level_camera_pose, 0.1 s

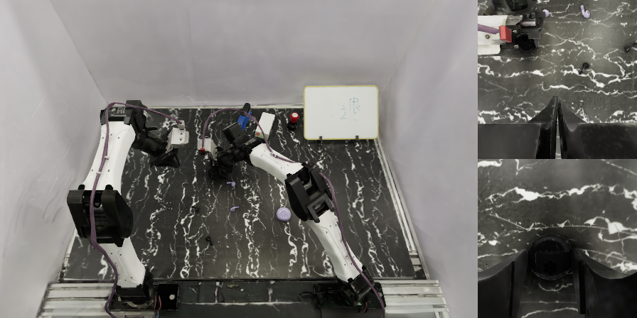R -93 952 550, -78 63 -1, -2 -1 100, 50. L -187 773 471, 70 72 2, 2 0 -100, 0. Camera 975, 0 84 54, 100 0 0
R477738388422563499498499600050 L453693368570572502502500400000

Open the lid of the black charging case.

R477736388422563499498499600038
